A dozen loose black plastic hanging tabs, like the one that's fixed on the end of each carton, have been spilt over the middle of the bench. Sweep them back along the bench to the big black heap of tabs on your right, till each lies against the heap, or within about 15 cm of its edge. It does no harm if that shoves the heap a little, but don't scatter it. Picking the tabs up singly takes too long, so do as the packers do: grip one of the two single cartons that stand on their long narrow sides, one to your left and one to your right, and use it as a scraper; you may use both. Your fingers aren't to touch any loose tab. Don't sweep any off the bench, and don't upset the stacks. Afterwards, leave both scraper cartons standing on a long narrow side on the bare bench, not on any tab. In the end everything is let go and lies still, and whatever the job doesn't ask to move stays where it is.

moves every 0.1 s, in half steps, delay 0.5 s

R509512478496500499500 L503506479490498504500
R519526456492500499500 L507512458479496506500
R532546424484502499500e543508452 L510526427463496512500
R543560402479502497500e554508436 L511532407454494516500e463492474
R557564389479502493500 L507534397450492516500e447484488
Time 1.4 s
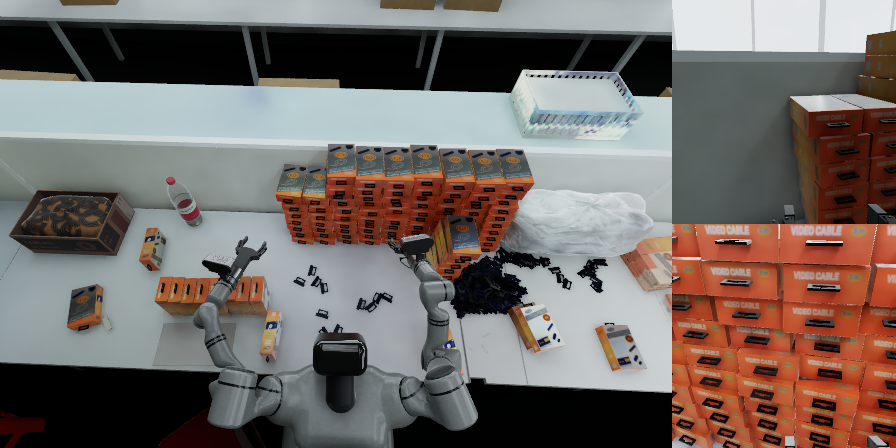C557 R560774412487557581599499516066e572763305 L428777414529527592595501470066e429767292

R556566385477504496500 L500534392448492519500
R550564384477502498500 L505530394446494517500
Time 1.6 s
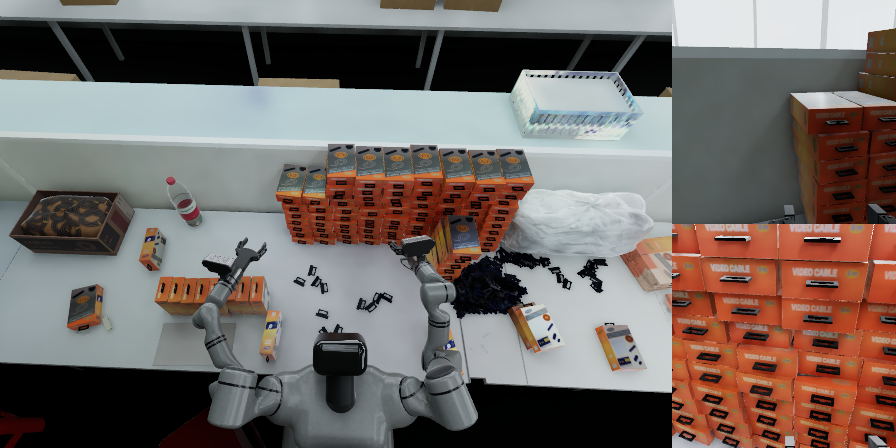C557 R561775409488558580599499516066e573763304 L428777411527532591596500471066e429767291

R552558384477502498500e540492410 L511524397448494515500
R555554379477504498500e541484404 L511530395450494514500
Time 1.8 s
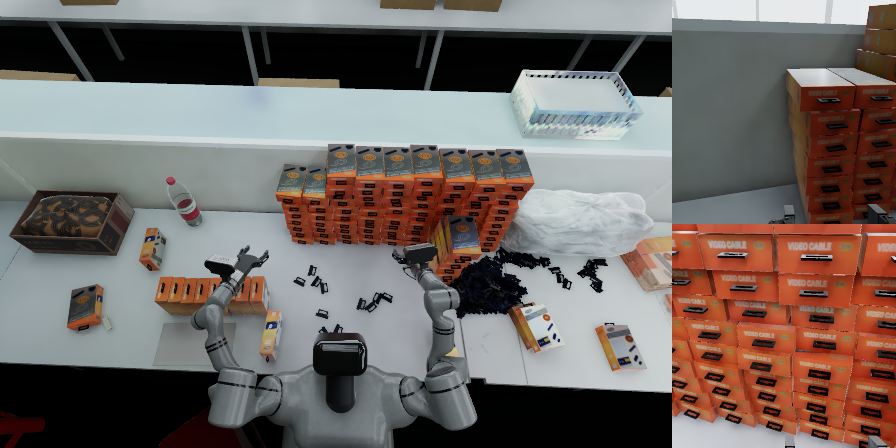C557 R563780400488563577599500516066e577764299 L431780403525546585596498473066e428767289

R557550377479502495500 L514538390449496512500
R557546377480504499500 L516554390455494509500e487486516
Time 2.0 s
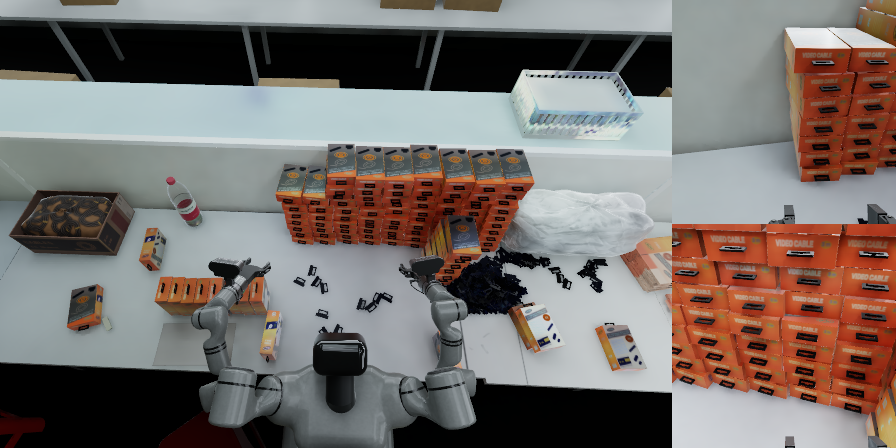C557 R568785392490567573599499515066e580765293 L432782395521558579597497476066e424766287

R557542377480504501500 L517566392463494506500e487500482
R554538375480504499500 L509574405472496505500
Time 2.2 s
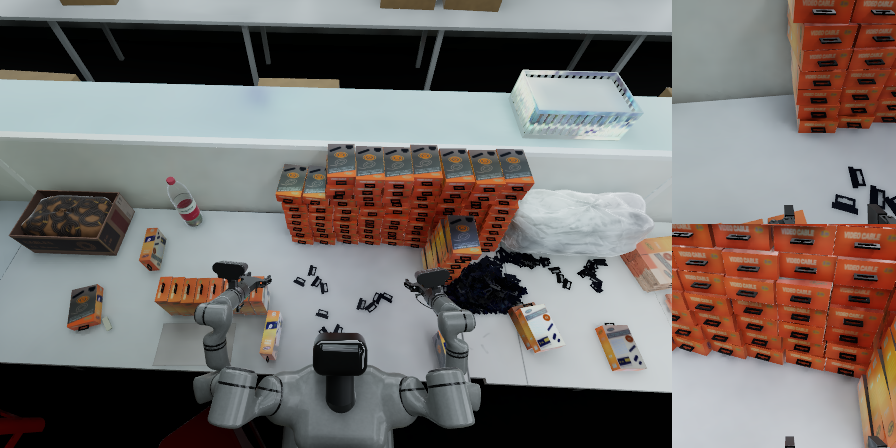C557 R574793377490574566599500515066e583765283 L433787380514577562598497481066e419762293

R554532373482504499500 L507574422482494503500
R548526387485502496500 L509558444490494500500
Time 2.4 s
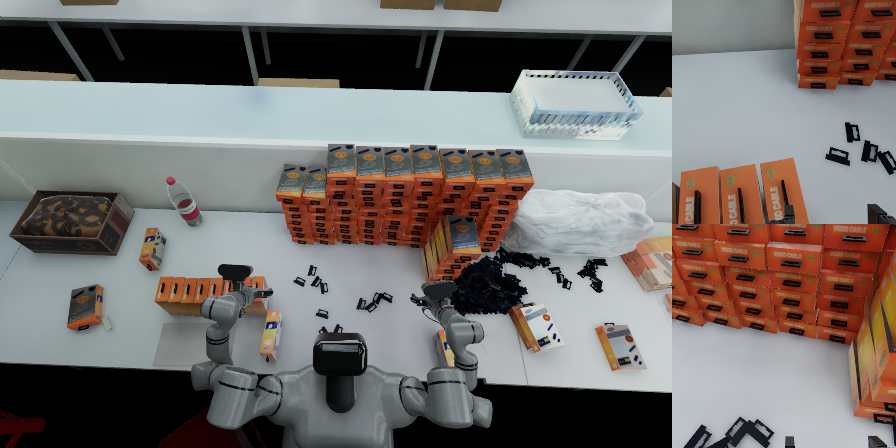C557 R579798365492579560599499514066e586764273 L435791368510588546599498484066e417760299

R544522399485504496500 L508542460492496499500e480500455
R532514426489504498500 L503522481e468488479
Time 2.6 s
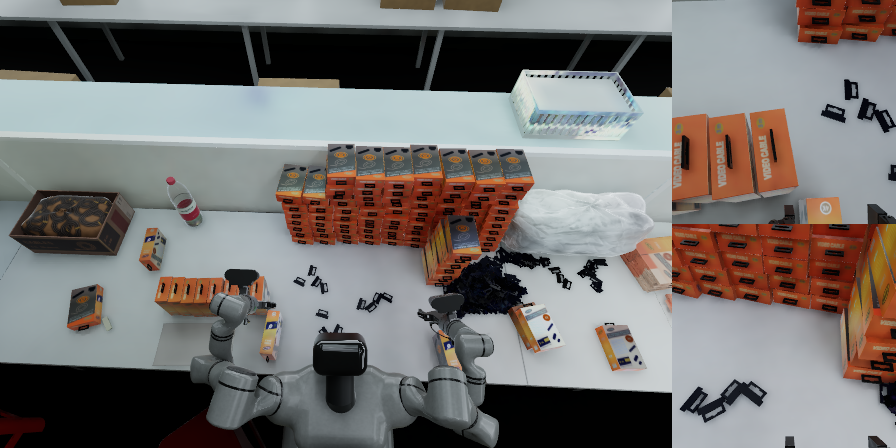C557 R585803353492583555599500514066e587762263 L437797357506594532599498487066e417759300

R525510445492502499500 L493506493
R512504472 L496502499
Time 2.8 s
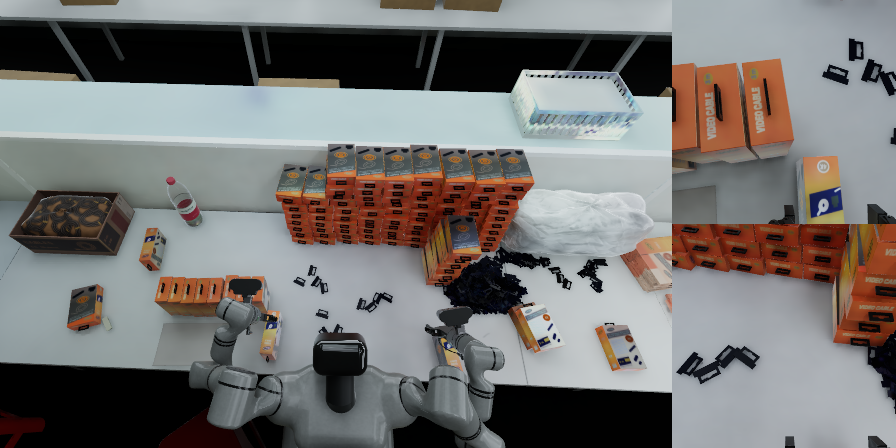C557 R590806340493587549599501513066e587759254 L437805348504597524599499488066e417761295

R505500491
hold
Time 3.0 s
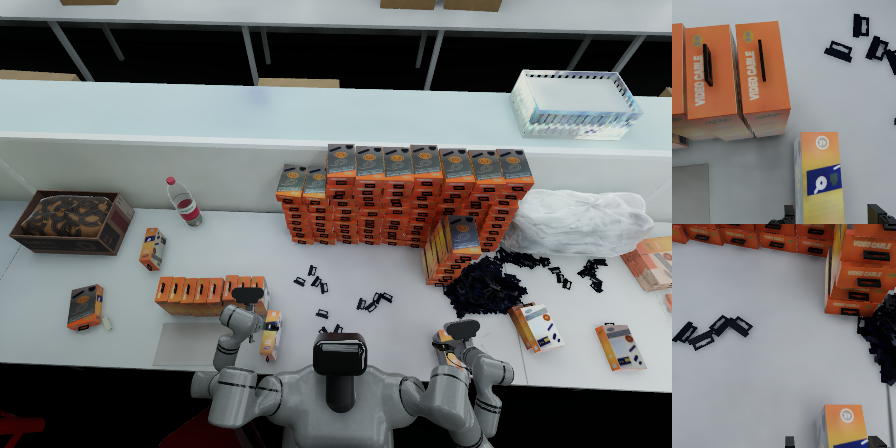C557 R595809329494589544599500513066e585755246 L439810343504598521599498490066e417763290

hold
hold
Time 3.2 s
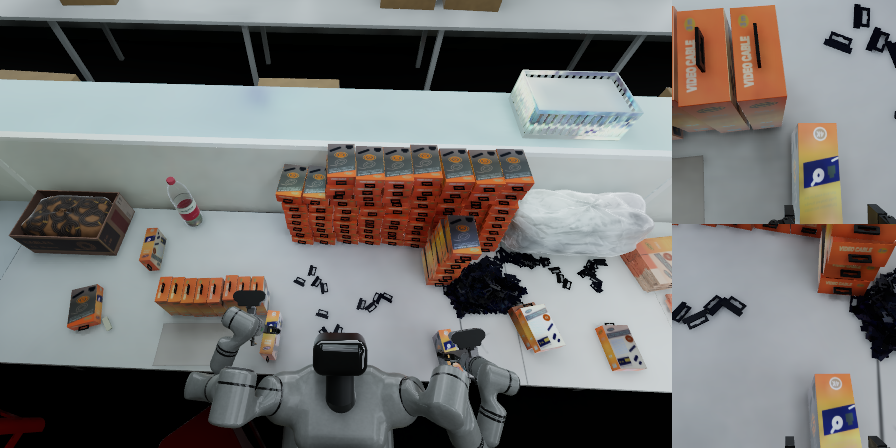C557 R598810322495591541599500512066e584753242 L439812342503598520600498490066e415761288

R507518505 L501518504506500501500
R514538512496500499500 L501534508514500500500
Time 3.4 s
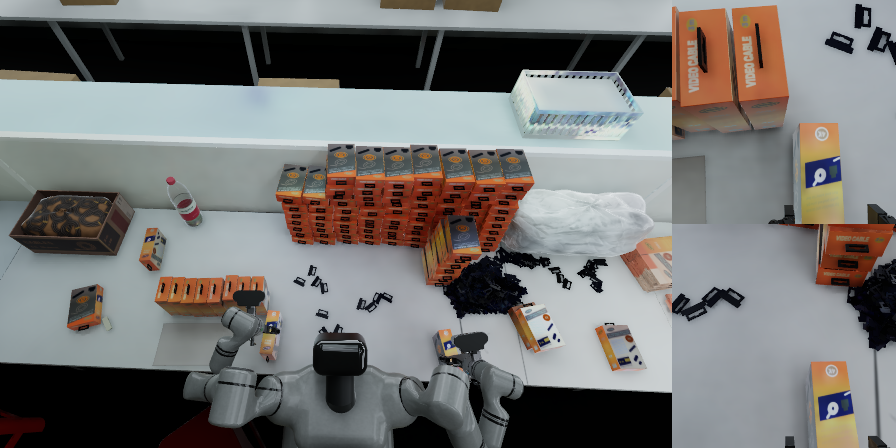C557 R599811319495592540599500512066e584752241 L439812342503598520600499490066e414761288

R513556518492502499500 L502548510520500499500
R510564525492500499500 L500558512522498498500
R504562524492500499500 L499558508520498499500
R498558525492500499500 L499554508518498497500
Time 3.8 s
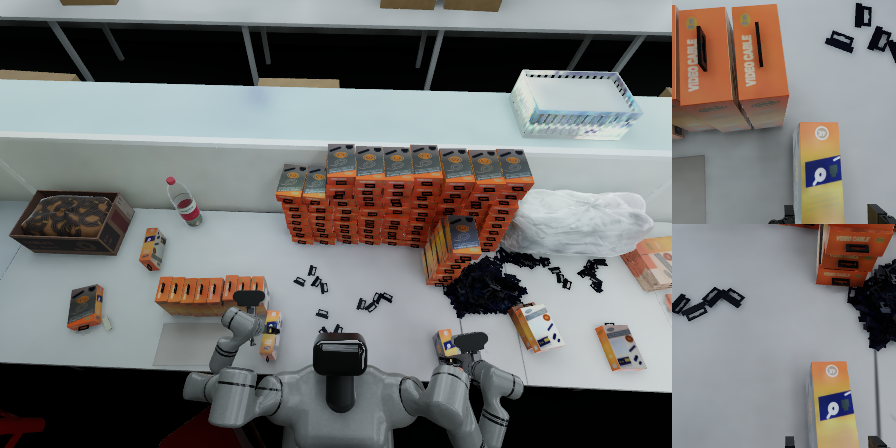C557 R599811320495592540599500512066e584752241 L439813342503598521599499490066e414762287

R495544521 L499540506514496498500e505488446
R494530515496498501500 L499526504512496498500e498488464
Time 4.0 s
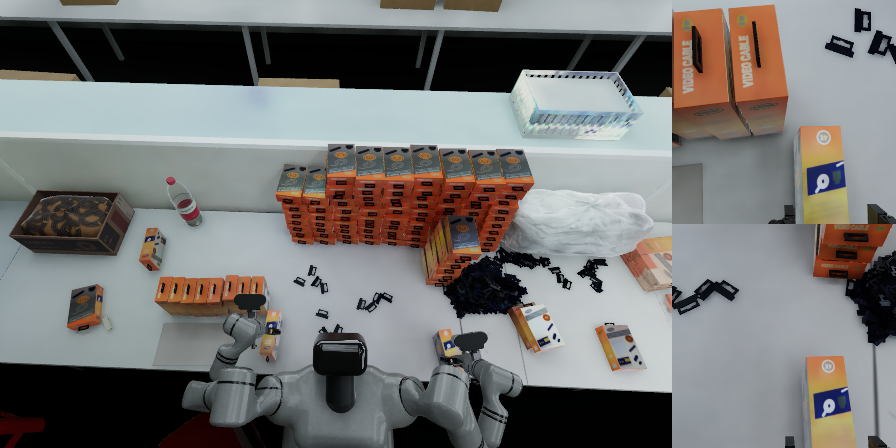C557 R601816320496593538599500511066e584754243 L439817343503596527599500489066e415762280

R495516509498498500464 L496512503506500501464
R497506505500500500464 L494506499500500502464
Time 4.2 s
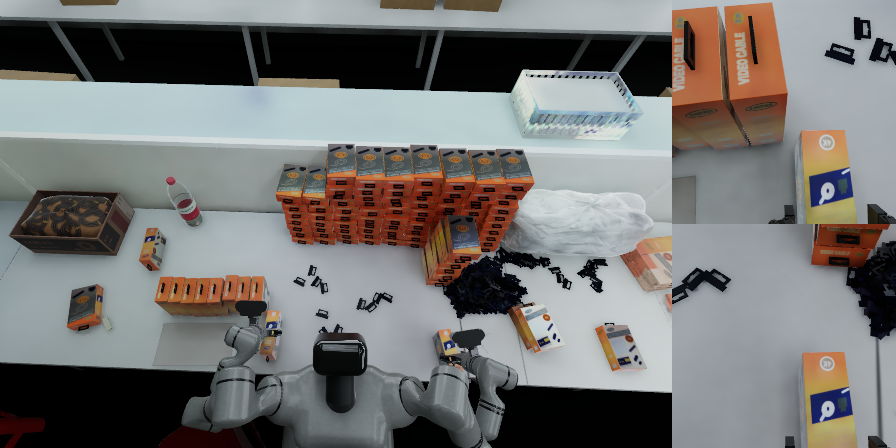C557 R602823322496594534599500511066e585756247 L439823345504594534599500488066e417763270

R498502500500500500477 L498502502500500500476
R496502501500500500485 L498502502500500500484
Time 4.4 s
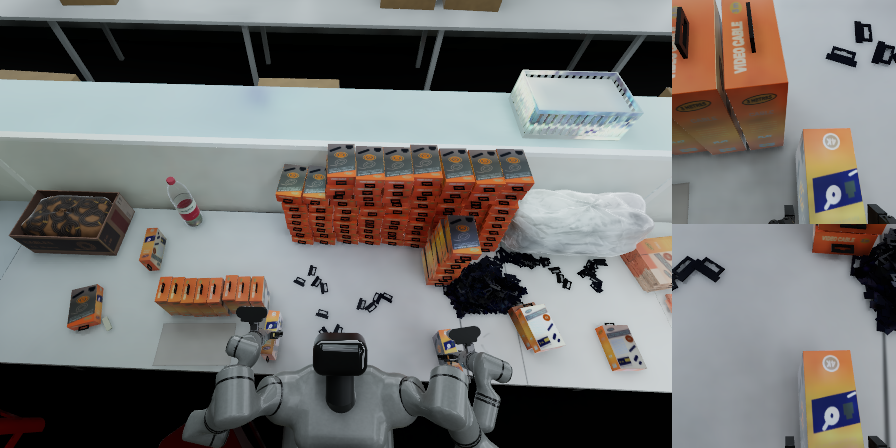C557 R602827324497595532599500511066e585758250 L439827345504592539599500488066e419762263

R496502501500500500485 L498500500500500500484
R496502501500500500485 L498500500500500500484
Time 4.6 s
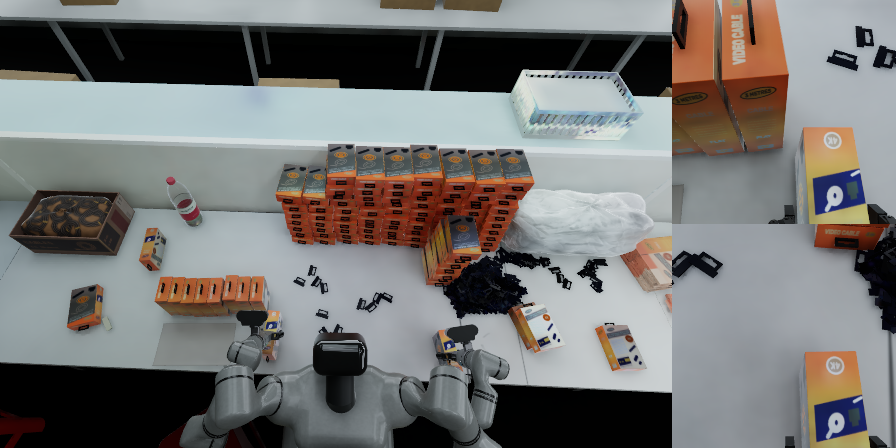C557 R602831325496595531599500511060e585759252 L440830346505590543599500490059e419761259

hold
hold
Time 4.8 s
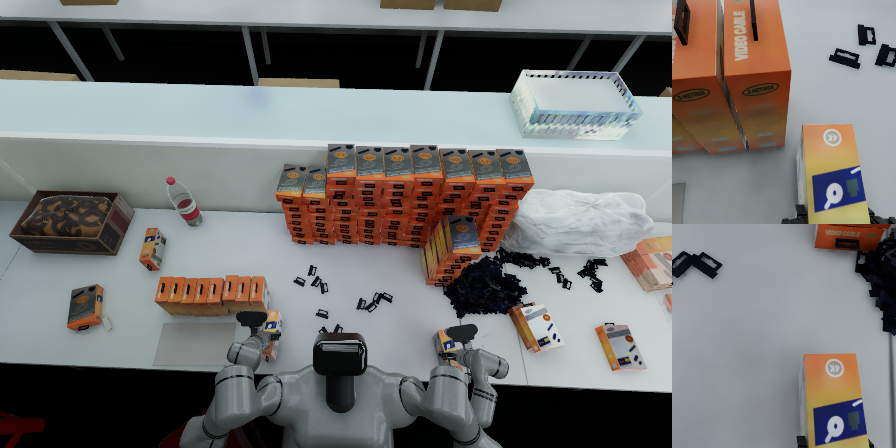C557 R602831326497595531599500512046e585759252 L439831346505590543600500490046e419761259

hold
hold
